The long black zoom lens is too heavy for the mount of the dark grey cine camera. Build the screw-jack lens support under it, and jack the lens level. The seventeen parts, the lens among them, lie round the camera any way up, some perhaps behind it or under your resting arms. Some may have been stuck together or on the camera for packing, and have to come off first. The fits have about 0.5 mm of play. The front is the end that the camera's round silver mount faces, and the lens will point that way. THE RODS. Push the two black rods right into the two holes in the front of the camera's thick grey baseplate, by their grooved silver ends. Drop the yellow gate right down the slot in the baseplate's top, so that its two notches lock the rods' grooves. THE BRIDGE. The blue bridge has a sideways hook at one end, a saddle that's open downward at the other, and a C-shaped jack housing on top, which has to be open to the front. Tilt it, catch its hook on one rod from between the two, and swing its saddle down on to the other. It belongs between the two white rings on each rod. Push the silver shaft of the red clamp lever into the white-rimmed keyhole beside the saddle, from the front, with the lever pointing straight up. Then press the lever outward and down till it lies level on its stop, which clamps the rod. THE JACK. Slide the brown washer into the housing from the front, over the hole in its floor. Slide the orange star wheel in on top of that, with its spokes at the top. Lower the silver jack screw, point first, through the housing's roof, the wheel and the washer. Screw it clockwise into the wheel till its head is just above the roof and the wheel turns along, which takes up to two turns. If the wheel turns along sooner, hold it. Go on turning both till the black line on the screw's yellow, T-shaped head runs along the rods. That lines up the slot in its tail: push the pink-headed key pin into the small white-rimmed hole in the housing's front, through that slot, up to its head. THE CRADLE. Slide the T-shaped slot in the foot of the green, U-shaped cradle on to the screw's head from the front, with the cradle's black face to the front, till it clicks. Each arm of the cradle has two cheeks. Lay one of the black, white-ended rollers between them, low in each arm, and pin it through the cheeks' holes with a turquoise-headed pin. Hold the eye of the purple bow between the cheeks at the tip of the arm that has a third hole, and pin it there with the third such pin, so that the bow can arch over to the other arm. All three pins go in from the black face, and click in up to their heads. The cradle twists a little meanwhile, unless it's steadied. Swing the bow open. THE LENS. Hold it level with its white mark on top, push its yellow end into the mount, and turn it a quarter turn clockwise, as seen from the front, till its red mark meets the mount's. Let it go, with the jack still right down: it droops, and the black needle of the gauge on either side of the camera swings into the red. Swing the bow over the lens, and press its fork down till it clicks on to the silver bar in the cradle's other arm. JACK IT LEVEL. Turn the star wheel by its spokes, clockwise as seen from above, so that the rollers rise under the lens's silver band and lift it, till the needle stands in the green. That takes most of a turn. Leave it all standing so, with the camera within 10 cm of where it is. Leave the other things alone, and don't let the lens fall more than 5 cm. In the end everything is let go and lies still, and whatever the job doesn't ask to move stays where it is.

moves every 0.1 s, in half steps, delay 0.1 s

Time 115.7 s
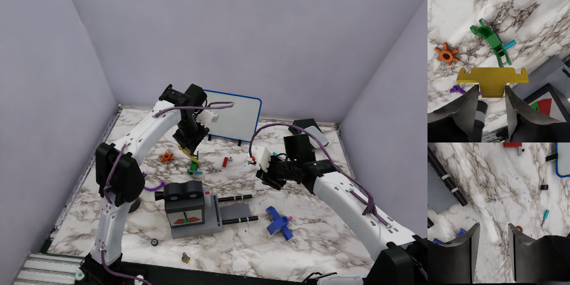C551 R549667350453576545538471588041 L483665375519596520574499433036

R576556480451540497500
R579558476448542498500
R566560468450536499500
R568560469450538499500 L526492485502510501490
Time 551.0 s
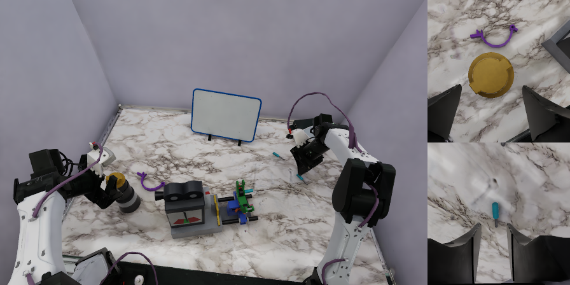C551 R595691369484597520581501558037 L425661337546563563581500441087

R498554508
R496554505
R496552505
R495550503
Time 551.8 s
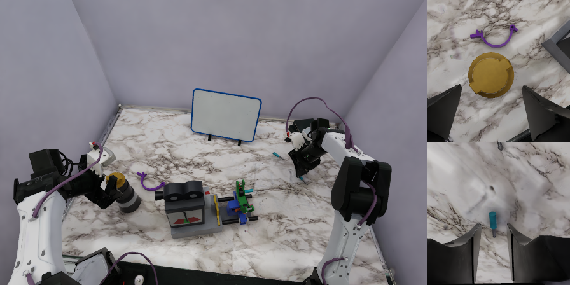C551 R595697371485596522581500558037 L425661337546563563581500441087

R494536498
R495532496
R495532496
R497528495
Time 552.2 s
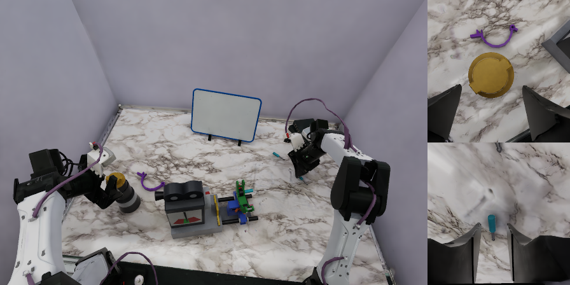C551 R595699370485596521581500558037 L425661337546563563581500441087

R499520497
R499506502
hold
R499496502
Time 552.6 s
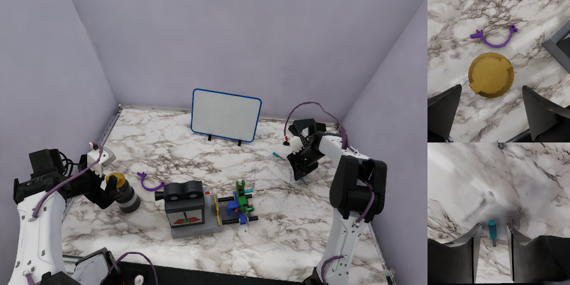C551 R595702370485597520582501557037 L425661337546563563581500441087

R497496501
R497496501
R498496499
R498496499
R500496500
R498496499
R498496499
R500496500
R500496500
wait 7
R500496500502500501463
R500498500502500501463
R498498499502500501476
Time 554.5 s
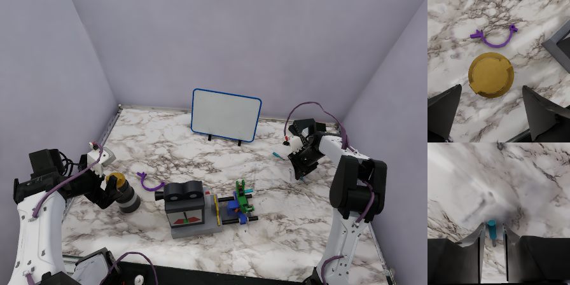C551 R595702370485597520582501557010 L425661337546563563581500441087

R500498500502500501491
R500498500502500501491
R500496500502500501491
R500498500
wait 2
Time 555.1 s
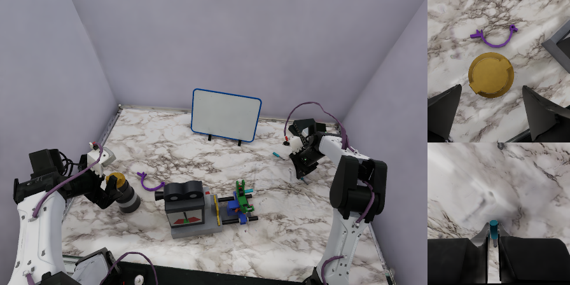C551 R595702370485597520582501557010 L425661337546563563581500441087

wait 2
R497470501
R498444499500502500491
R494428498500510500491
R494416500502516501491
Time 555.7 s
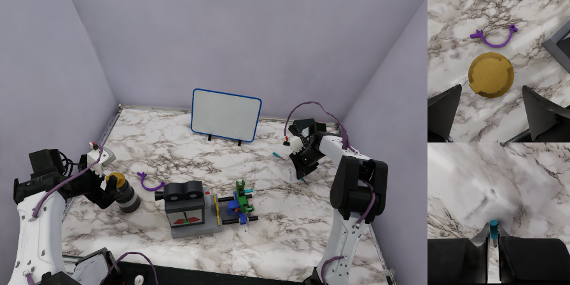C551 R595699369485597519582502557010 L425661337546563563581500441087

R490428499503528499491
R485448493500536500491
R481472488498546499491
R479488485496552499491
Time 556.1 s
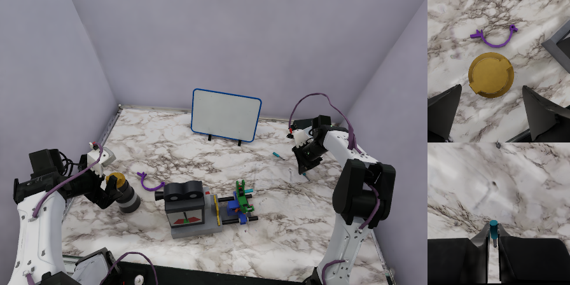C551 R593690369487596524589501546010 L425661337546563563581500441087

R481500481494558498491
R483504486497560497491
R483502493501562498491
R485500495503564497491
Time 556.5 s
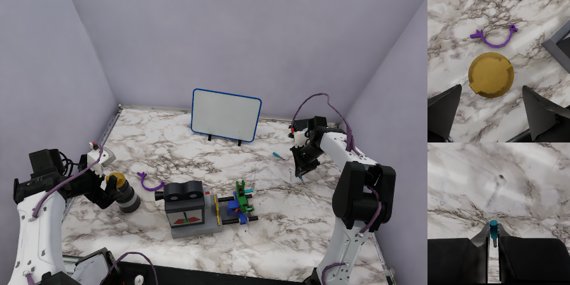C551 R589691365492597522597503522010 L425661337546563563581500441087

R486498498503564497491
R485498500504564495491
R485500500504564495491
R487502496504564495491
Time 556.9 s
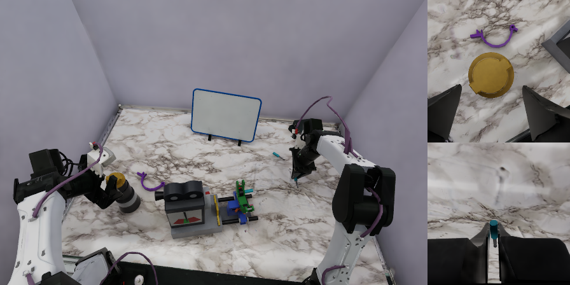C551 R585691363498597523600503495010 L425661337546563563581500441087

R487500496504564495491
R489500496504566495491
R490498497504566493491
R489500496504566493491
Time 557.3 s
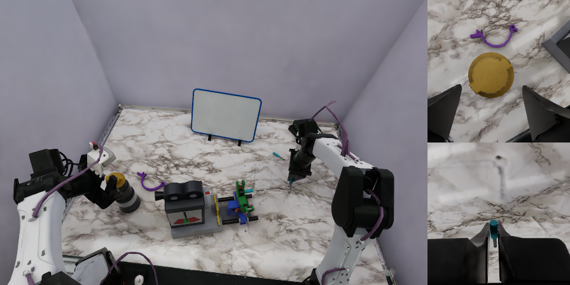C551 R581692360504598522595503468010 L425661337546563563581500441087

R489502495502564492491
R489502495502564492491
R490502491502564494491
R492504487500566494491
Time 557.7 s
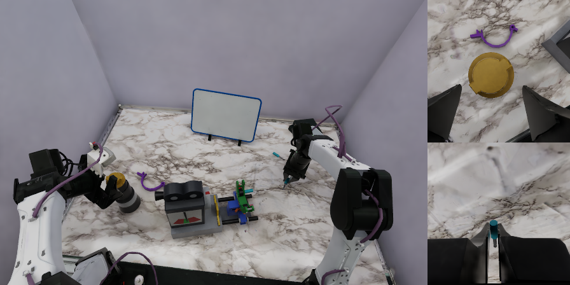C551 R578692360510597520583503444010 L425661337546563563581500441087

R491502482498566493491
R491502481496566492491
R491504476496564492491
R491506474494564492491
